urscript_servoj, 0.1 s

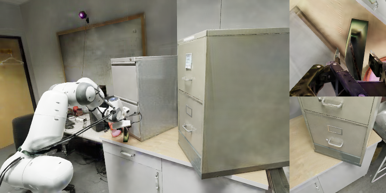R joints 22 31 -4 -106 5 162 -23, 713 229 93, 41 14 -90, -58 81 -14, 53. Camera -170 -598 659, 80 55 -23, 56 -83 -5
servoj([0.3775, 0.5384, -0.0709, -1.8540, 0.0797, 2.8360, -0.3940])
rq_move(100)

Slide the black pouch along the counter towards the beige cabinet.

servoj([0.3636, 0.5496, -0.0563, -1.8324, 0.0896, 2.8224, -0.4108])
rq_move(218)
